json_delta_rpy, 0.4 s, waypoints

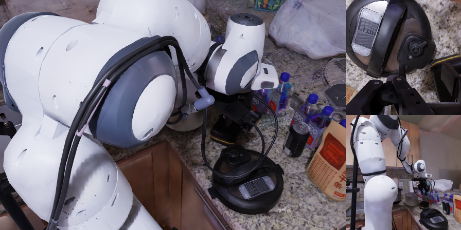R 452 52 226, 5 -4 -100, 8 100 -4, 48. Camera -124 -239 921, 51 47 -72, 68 -73 0

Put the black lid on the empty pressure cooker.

{"arm": {"position": {"x": -15.7, "y": -30.5, "z": 14.2}, "rotation": {"roll": 1.5, "pitch": -2.9, "yaw": -15.2}}}
